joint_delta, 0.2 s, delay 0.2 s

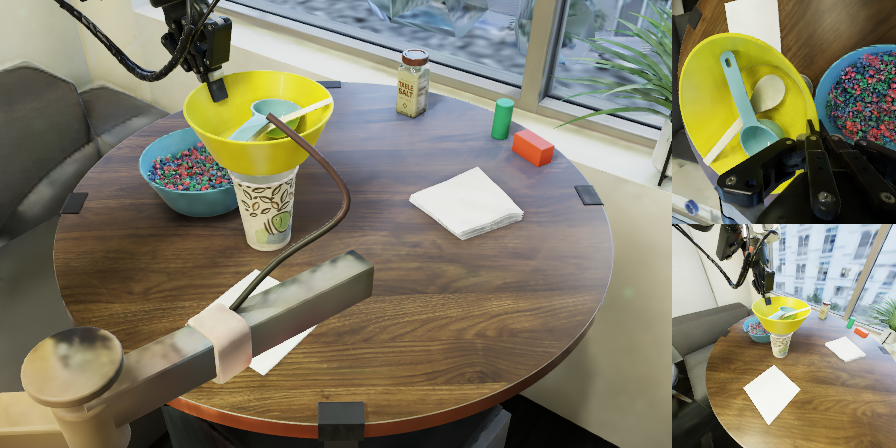R joints 11 15 10 -87 -25 93 23, 604 109 189, 0 -41 -91, -1 91 -41, 3. Camera 145 -543 583, 57 55 -61, 70 -72 0

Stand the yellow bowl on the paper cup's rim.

R498496500465499531512497
